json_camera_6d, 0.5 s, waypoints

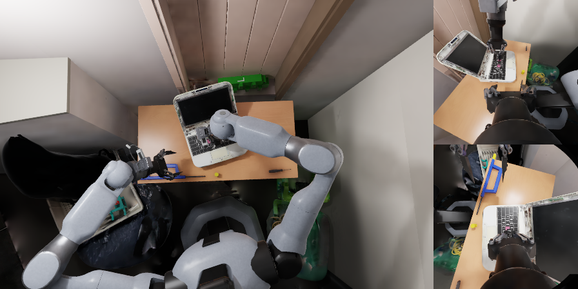R -28 -25 1301, -18 14 97, -30 -95 8, 14. L -164 77 1239, 63 -9 78, 34 92 -17, 87. Camera 1363, 0 -14 -99
{"right": {"position": [-0.028, -0.025, 1.301], "rotation": [-0.936, 0.276, -0.218, -0.300, -0.950, 0.083], "gripper": 0.014}, "left": {"position": [-0.164, 0.077, 1.239], "rotation": [0.701, -0.374, -0.607, 0.342, 0.923, -0.173], "gripper": 0.087}}

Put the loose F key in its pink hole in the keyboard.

{"right": {"position": [-0.033, -0.018, 1.310], "rotation": [-0.936, 0.273, -0.221, -0.299, -0.950, 0.093], "gripper": 0.000}, "left": {"position": [-0.164, 0.077, 1.239], "rotation": [0.701, -0.375, -0.607, 0.342, 0.923, -0.175], "gripper": 0.086}}
